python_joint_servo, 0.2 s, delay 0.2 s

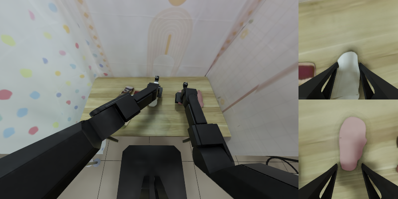R joints -14 1 4 -73 -2 -12 73, 556 -206 23, 24 -5 -97, -15 -99 1, 60. L joints 37 2 -59 49 42 29 -47, 626 -20 19, 38 -11 -92, -22 -97 3, 56. Torso joints 20. Base. Camera 220 23 629, 50 0 -87, 1 -100 0
right.servo_j([-0.246, 0.014, 0.067, -1.274, -0.027, -0.208, 1.276])
right.gripper.move(0.060)
left.servo_j([0.643, 0.040, -1.026, 0.848, 0.735, 0.510, -0.828])
left.gripper.move(0.056)
torso.move(0.020)
base.move(0.000, 0.000, 0.000)

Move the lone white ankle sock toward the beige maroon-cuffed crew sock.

right.servo_j([-0.237, 0.015, 0.068, -1.279, -0.028, -0.209, 1.278])
right.gripper.move(0.062)
left.servo_j([0.653, 0.032, -1.050, 0.835, 0.747, 0.504, -0.832])
left.gripper.move(0.042)
